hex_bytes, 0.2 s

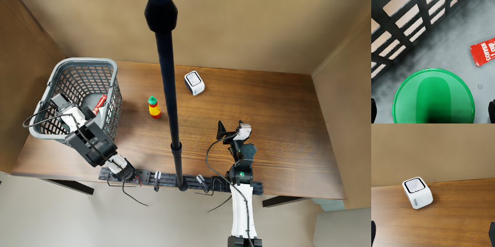R 221 792 420, -14 2 99, 97 18 14, 102. L -515 871 464, -34 88 33, 70 0 72, 93. Camera 988, 1 88 47, 100 -2 0

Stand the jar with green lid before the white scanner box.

8008008008008008000007D980289A8047C57FC14B
